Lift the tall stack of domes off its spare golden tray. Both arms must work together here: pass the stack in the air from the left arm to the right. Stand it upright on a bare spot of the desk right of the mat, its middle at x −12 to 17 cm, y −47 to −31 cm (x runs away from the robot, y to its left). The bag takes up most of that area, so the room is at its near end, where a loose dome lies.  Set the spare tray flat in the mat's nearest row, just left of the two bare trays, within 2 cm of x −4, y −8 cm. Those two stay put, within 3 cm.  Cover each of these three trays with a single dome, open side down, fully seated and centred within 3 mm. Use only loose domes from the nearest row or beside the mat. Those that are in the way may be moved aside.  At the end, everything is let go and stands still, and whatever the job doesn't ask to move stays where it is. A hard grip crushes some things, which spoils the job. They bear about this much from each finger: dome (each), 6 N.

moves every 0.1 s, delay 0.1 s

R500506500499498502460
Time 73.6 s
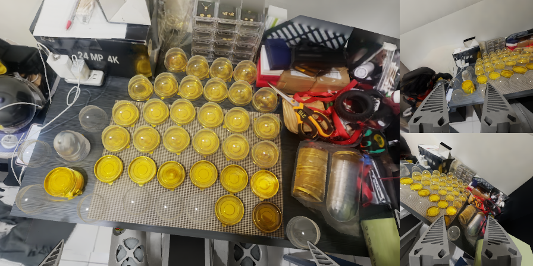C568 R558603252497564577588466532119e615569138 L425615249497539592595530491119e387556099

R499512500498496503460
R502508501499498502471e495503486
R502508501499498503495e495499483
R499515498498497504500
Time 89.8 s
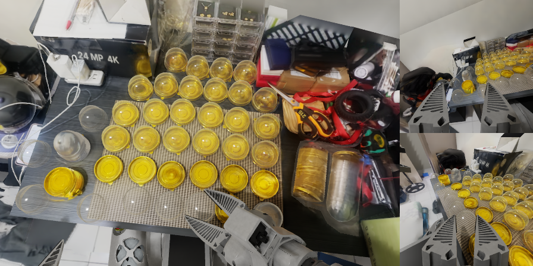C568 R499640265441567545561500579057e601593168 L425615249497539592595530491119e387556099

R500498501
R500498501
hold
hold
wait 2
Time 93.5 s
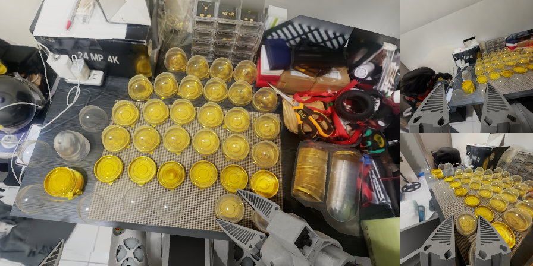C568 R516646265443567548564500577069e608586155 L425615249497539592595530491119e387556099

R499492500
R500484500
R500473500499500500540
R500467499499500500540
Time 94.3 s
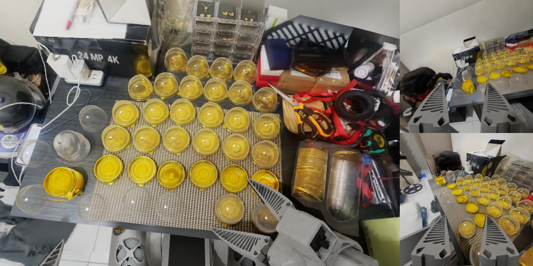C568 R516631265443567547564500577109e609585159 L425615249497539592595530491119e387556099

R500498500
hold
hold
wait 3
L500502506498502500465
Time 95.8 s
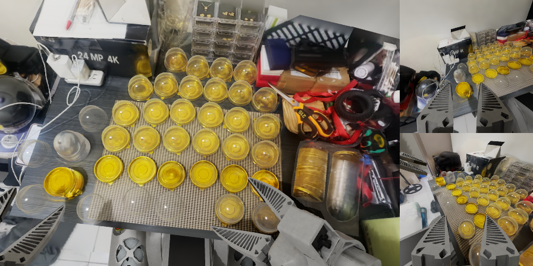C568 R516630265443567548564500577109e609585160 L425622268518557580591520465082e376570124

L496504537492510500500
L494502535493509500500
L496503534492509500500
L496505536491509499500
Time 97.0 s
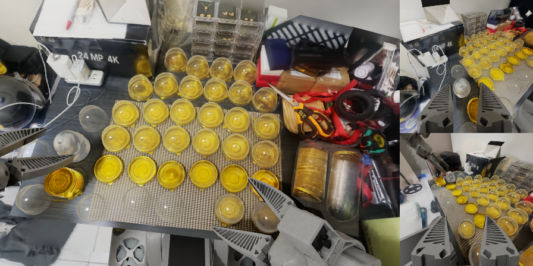C568 R516630265443567548564500577109e609585160 L423630297541575552577503436082e366552174

L498496510
L497496510500501500500e503509510
L498499508499502500500e503511510
L502501506
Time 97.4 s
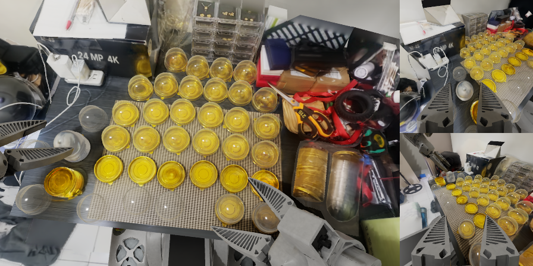C568 R516630265443567548564500577109e609585160 L423630299542576549575501434082e367553178

L500498507499501499500
L499498504
L498496504
L499499502
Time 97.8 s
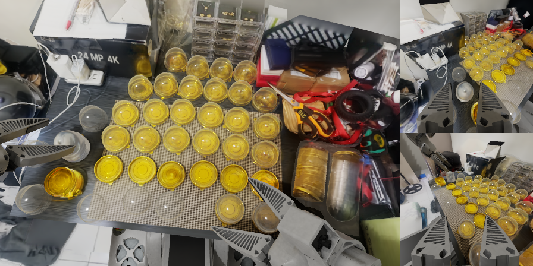C568 R516630265443567548564500577109e609585160 L423630301543576548575500433082e367554180

hold
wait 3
L500505501
L500509501
L500520501
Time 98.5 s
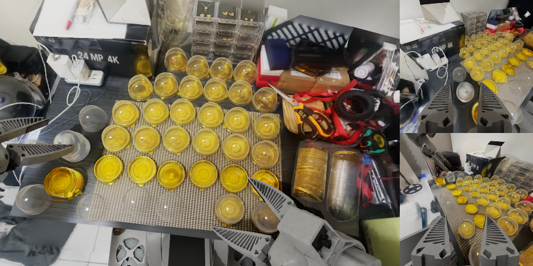C568 R516630265443567548564500577109e609585160 L423631301543576548574500433082e368555181

L500530501
L500530500
L500524500
L499516500e503512499
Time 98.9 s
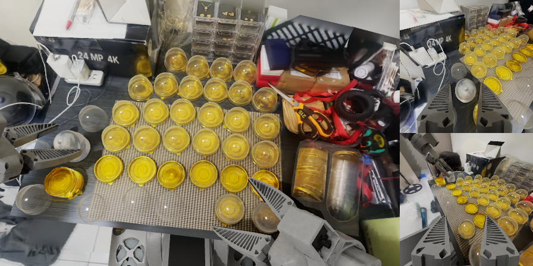C568 R516630265443567548564500577109e609585160 L423642302543576548574500433082e368559181

L500510499e502510499
L501505498500500500481
L500502499500500500481
L499500500500500500491
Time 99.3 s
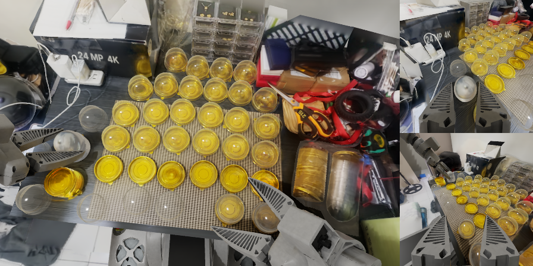C568 R516630265443567548564500577109e609585160 L423644301543576548574500433067e369561181

hold
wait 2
L500490500500499500506
L500481501
L501469499
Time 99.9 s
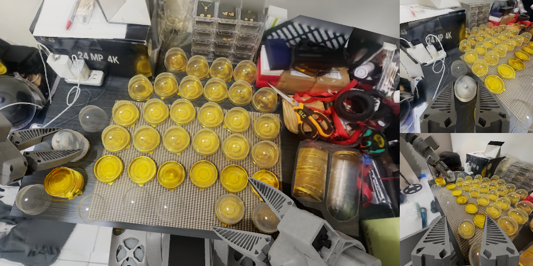C568 R516630265443567548564500577109e609585160 L422639302542577548575500434067e368559181

L501459500
L501464500
L501472500
L502485499
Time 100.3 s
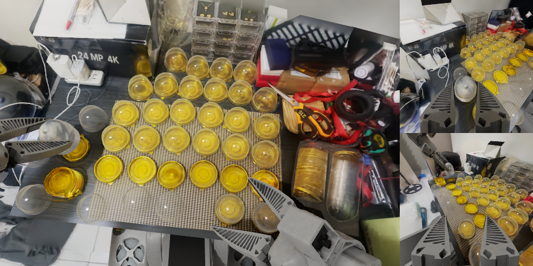C568 R516630265443567548564500577109e609585160 L422628302542577548575500434067e368556181

L502494499
L502498498
L502499499
L502499498
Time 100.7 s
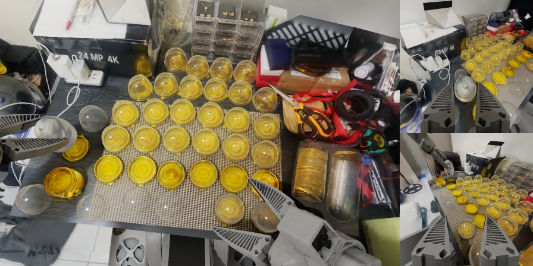C568 R516630265443567548564500577109e609585160 L422626302542576549575501434067e367555181

L502499498
L502500499
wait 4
L503500500e500500501
L510500502e501500503
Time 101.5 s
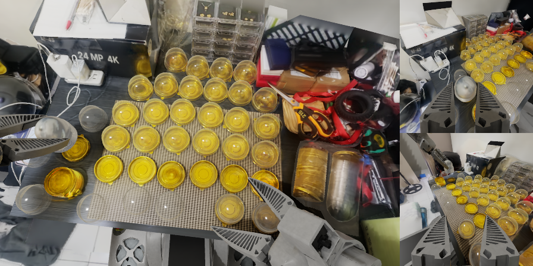C568 R516630265443567548564500577109e609585160 L423626301543577548575500434067e368555181

L518498506502500499500e502502505
L526495509503500497500e502503507
L535496508503500497500e504504510
L542493509503500497500e505505513
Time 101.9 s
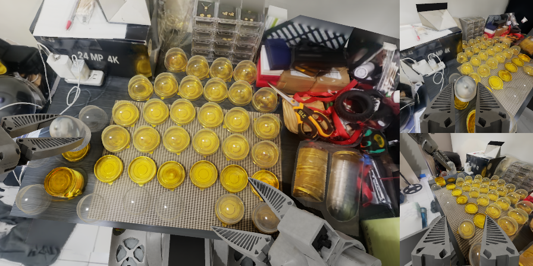C568 R516630265443567548564500577109e609585160 L434626303545574549575499434067e369556184

L547492507503500497500e506505515
L550491505503500497500e506504516
L552491500502501497500e507503517
L553490496e508502519
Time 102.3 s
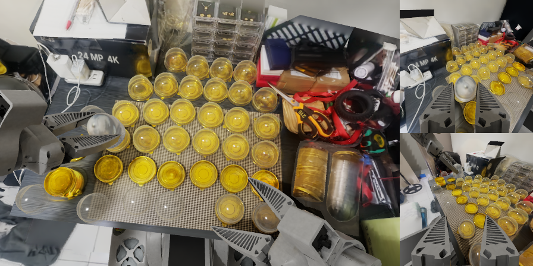C568 R516630265443567548564500577109e609585160 L455625303549571550574496433067e371557191

L552491493501501499500e509502520
L549491488e509501519
L545492484501502501500e509499519
L541493481500503502500e510498519
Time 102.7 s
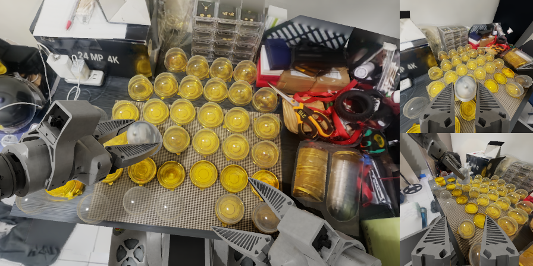C568 R516630265443567548564500577109e609585160 L475625296550572549573495432067e375558198

L536493480500503503500e510497519
L530495479500503504500e509497517
L524495480501503504500e508496515
L519496482501503503500e507496512
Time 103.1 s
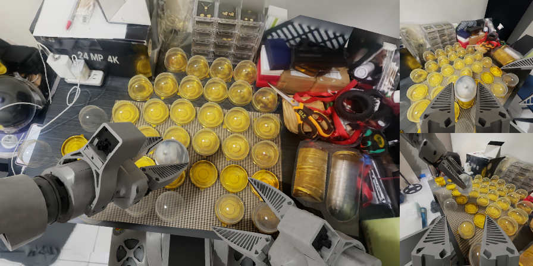C568 R516630265443567548564500577109e609585160 L488624286548575545570497429067e378557205

L514497485501502503500e506497510
L509497490501501503500e505497508
L506497496e503498505
L502497500e501499502
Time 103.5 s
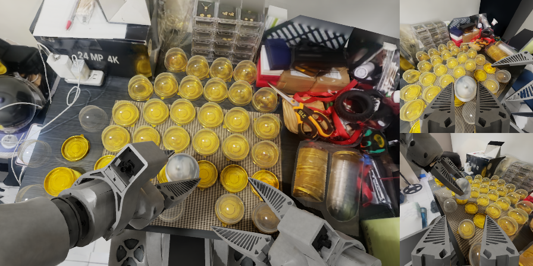C568 R516630265443567548564500577109e609585160 L492624281547577544569500427067e380556208

L501498501
L500499502
L500499502
L500499502
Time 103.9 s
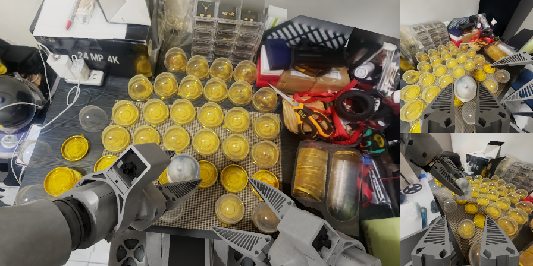C568 R516630265443567548564500577109e608586160 L492624281547577544569500427067e380556209

L500499502
L500499502
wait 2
R496499507502500502500e498503498
R485498522505502507500e490514497
R469498535509502513500e480526496
R457494541513502516500e472532497
R448491535514500516500e469532499
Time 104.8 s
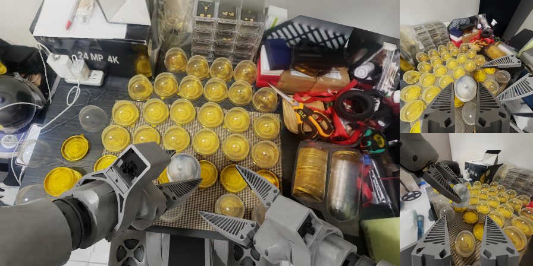C568 R505631276436553555566501575109e602593159 L492624281547577544569500427067e380556209

R449488524512498513500e471527502
R464488514508498508500e480517503
R485492507504499504500e492507502
R496497503
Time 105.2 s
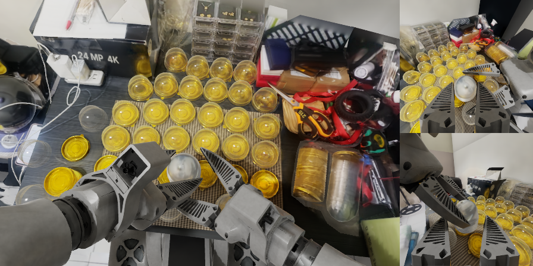C568 R490628282429538559564501577109e594601158 L493624281547577544569500427067e380556209

R499500500
hold
hold
hold
hold
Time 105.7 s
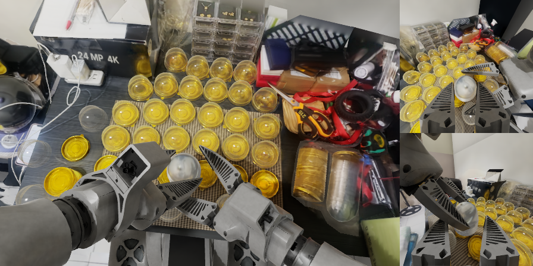C568 R490628282429537559564500577109e594601158 L492624281547577544569500427067e380556209

hold
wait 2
R500500500500500500461
R500500500500500500461
R500500500500500500481
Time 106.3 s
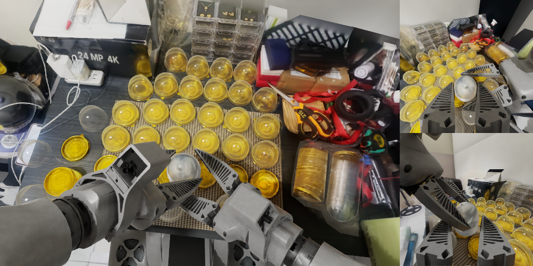C568 R490628282429537559564500577073e594601158 L492623281547576545569500427067e380556209

hold
hold
hold
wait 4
L500500500500500500514
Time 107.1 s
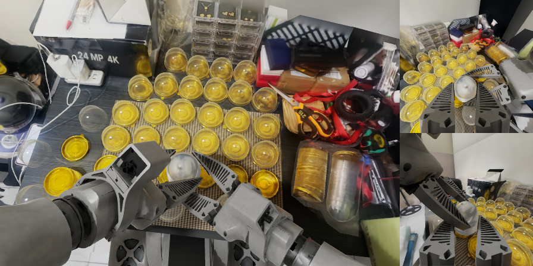C568 R490628282429537559564500577073e594601158 L492623281547576545569500427069e380556209

L500500500500500500511
L500500499499500500507
hold
hold
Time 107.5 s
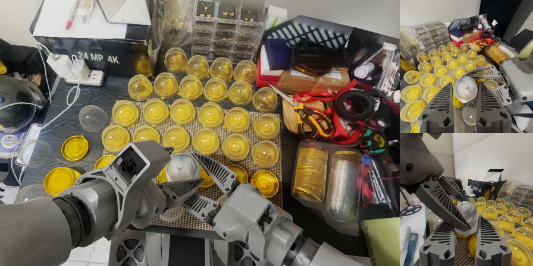C568 R490628282428537559564500577073e594601158 L492623282547577544569500428076e380556209

hold
L500494499
L500486499
L493475501
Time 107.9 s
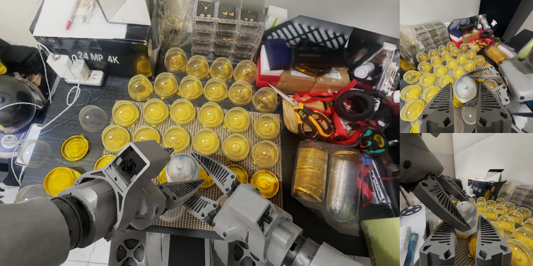C568 R490628282428537559564500577073e594601158 L493621280547577543569499427076e380553209

L486466504e489470495
L483471506502500500491e488470493
L485475507503500500491
L491487505502499500495
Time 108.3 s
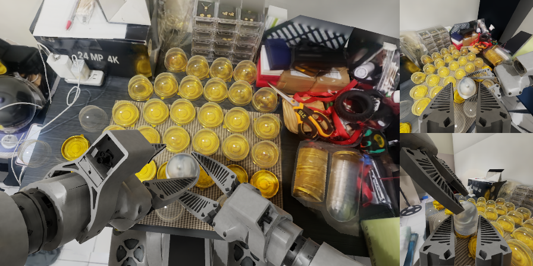C568 R490628282428537559564500577073e594601158 L488611281547577544568500427067e377546208

L497495502
L500498501
L500497501
L501497501
L500497501
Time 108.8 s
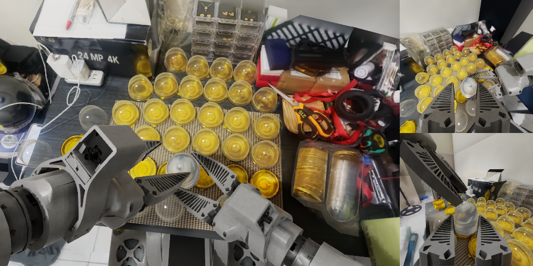C568 R490628282428537559564500577073e594601158 L487610281547577544568500427067e376545206

L500498502
hold
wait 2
R502500500e499501497
R506497499500502502500e497502489
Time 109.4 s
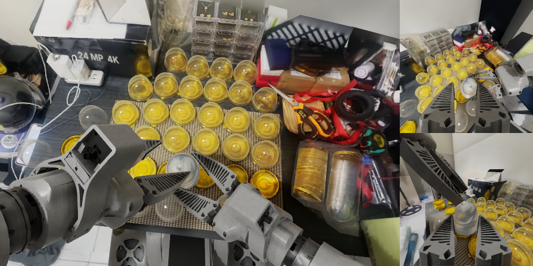C568 R490628282429537559564500577073e593601157 L487610281547576544569500427067e376545206

R513496497500504505500e494503478
R520496493500506508500e491504466
R531499490499507508500e489502457
R543504486499509507500e488499450
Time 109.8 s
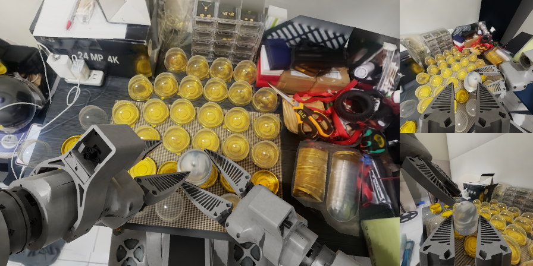C568 R500624282431530566570505571073e591601146 L487610281547576544569500427067e376545206

R554509481499511506500e487493443
R563515474498512503500e486487439
R570520468497512500500e487481439
R572522461497511498500e487475441
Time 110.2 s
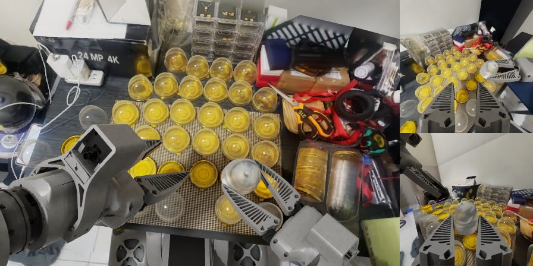C568 R527626276442527577581507558073e586597125 L487610281547576544569500427067e376545206

R571522457496510496500e488471446
R565521455495508494500e490470453
R554518458496506494500e492471461
R539513466497504495500e493476471
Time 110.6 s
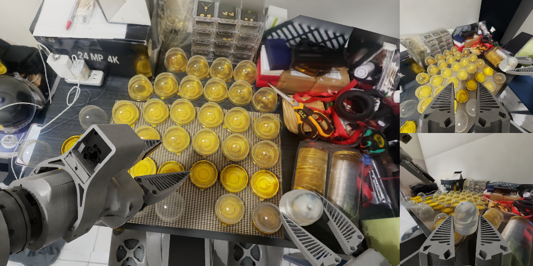C568 R554632261454534582588502548073e583588108 L487610281547576544569500427067e376545206

R524510477497503496500e496484482
R509506489e498493492
R501502496
hold
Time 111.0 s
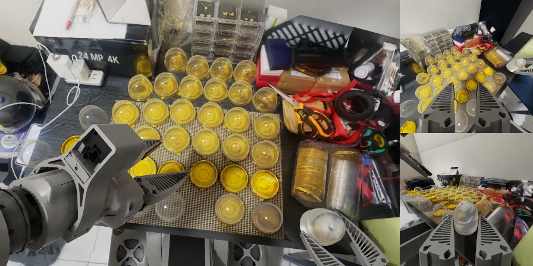C568 R560634255458537583589500546073e582583102 L487610281547576544569500427067e376545206

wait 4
R501506500
R500511500
R499514500
R499513501
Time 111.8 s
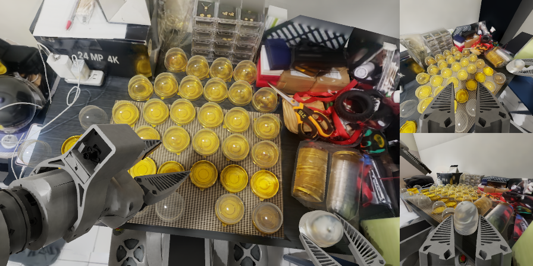C568 R561638255458538582589500545073e581584102 L487610281547576544569500427067e376545206

R499513502
R498513502
R498513501
R498508501
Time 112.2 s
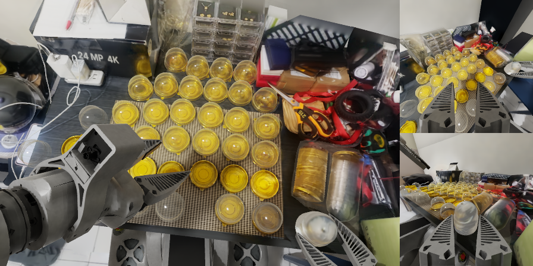C568 R561644255458538583589500545073e580586103 L487610281547576544569500427067e376545206

R498507502
R498509502
R498508501
R498504501
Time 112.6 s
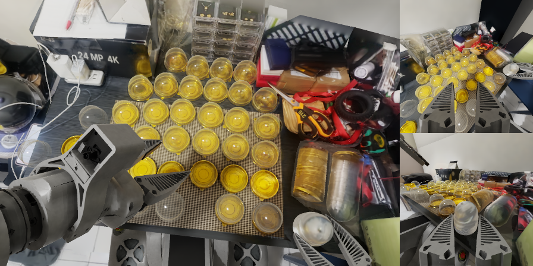C568 R561648255458538583589500545073e579587104 L487610281547576544569500427067e376545206

R497501501500499501520
R497500501500499501520
R498500501500500501512
R498500501
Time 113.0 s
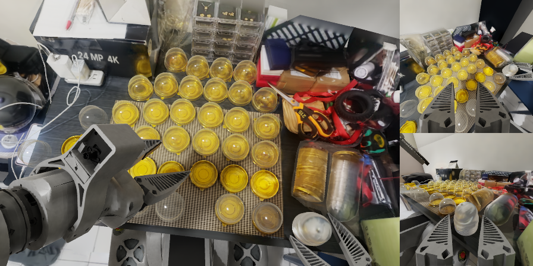C568 R561648255458538582589500545091e579587105 L487610281547576544569500427067e376545206

R497500501
R498500501
hold
R500488500
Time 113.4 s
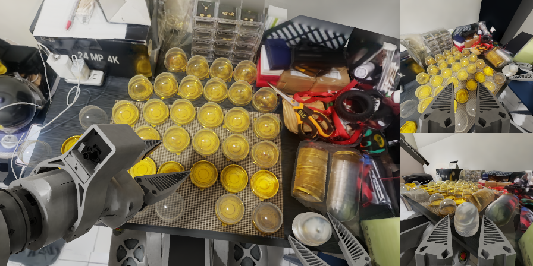C568 R560647255458537583589501545092e580586104 L487610281547576544569500427067e376545206

R500477499
R503462493
R505453487
R503462485
